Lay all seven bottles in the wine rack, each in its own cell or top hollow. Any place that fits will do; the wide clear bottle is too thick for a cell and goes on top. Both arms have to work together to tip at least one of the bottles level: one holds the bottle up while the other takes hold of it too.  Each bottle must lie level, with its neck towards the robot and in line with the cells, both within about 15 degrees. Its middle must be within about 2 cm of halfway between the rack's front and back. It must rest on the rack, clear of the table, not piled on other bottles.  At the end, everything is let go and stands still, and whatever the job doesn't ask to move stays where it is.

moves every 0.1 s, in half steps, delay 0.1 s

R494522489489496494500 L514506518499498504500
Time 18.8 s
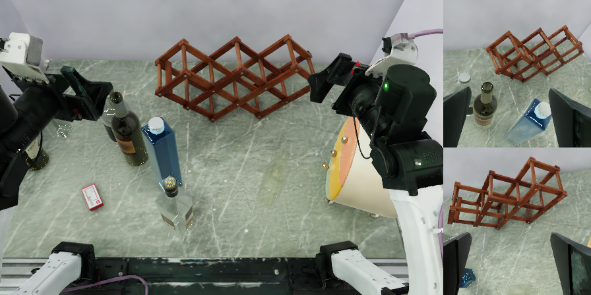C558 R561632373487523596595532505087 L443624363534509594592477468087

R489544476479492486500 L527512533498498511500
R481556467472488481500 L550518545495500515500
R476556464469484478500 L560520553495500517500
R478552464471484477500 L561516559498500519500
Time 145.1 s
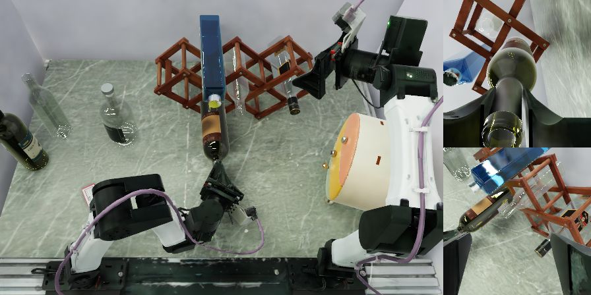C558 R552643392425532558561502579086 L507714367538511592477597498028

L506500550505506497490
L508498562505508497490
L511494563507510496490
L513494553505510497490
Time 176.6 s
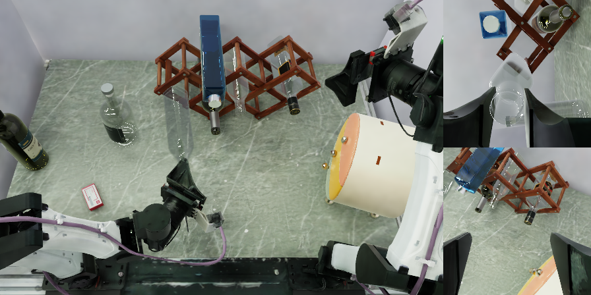C558 R565624372454532583587501548086 L487691354548507588488599499029

L514492509508508490490
L508492511506504491490
L508490509507504493490
L507484507508504490490
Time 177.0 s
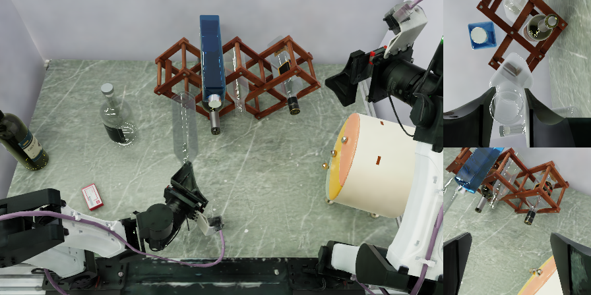C558 R565624372454532583587501548086 L489697355551510586485599498029

L507484505508504490490
L507484505508502490490
L507480505508502490490
L507478507508502490490
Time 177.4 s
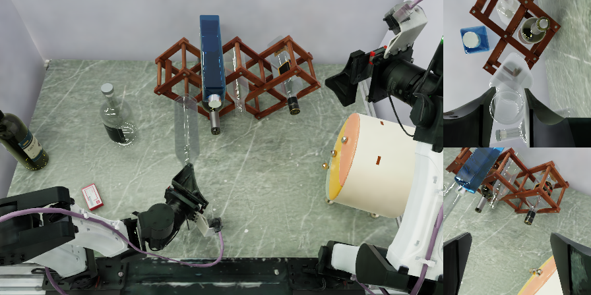C558 R565624372454532583587501548086 L489700356552512584482598497029

L505472505508500488490
L503468505510500488490
L503466504509500486490
L503466504509500486490
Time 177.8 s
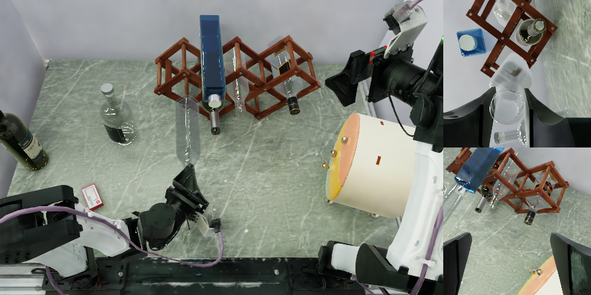C558 R565624372454532583587501548086 L490702356553513584481598496029

L503464504509498486490
L503464504509498486490
L503464504510498488490
L503468504510498488490
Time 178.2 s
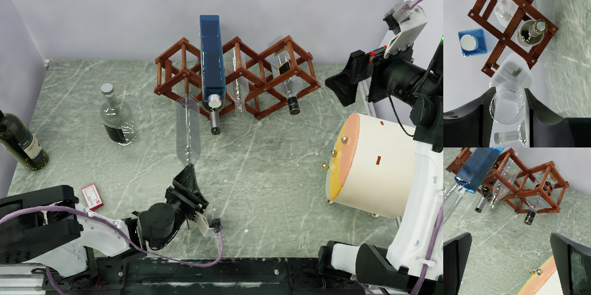C558 R565624372454532583587501548086 L490701356553513584482598497029

L502474502506498491490
L500482502505498493490
L500488502
L500492502
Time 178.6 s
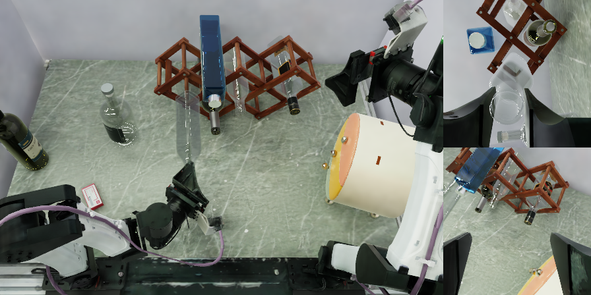C558 R565624372454532583587501548086 L490698356553508584486599500029

L502494500
L502498500
hold
hold
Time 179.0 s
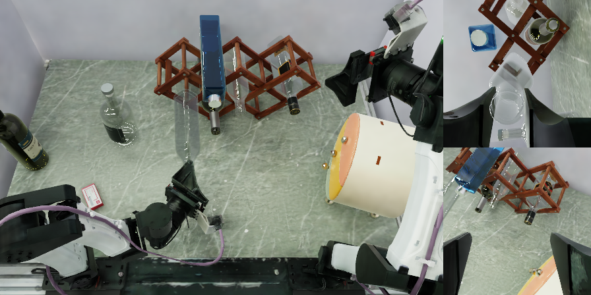C558 R565624372454532583587501548086 L489698357553507585487599501029

L504498499
L504498499
hold
hold
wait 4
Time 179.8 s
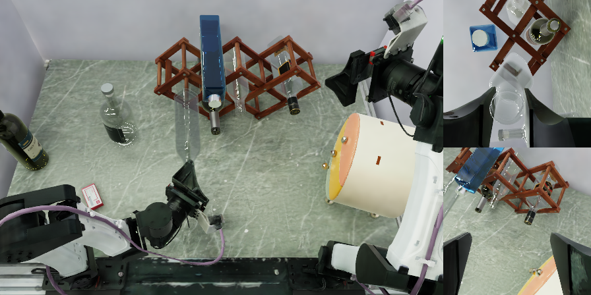C558 R565624372454532583587501548086 L490697357553506585487599501029

hold
hold
hold
hold
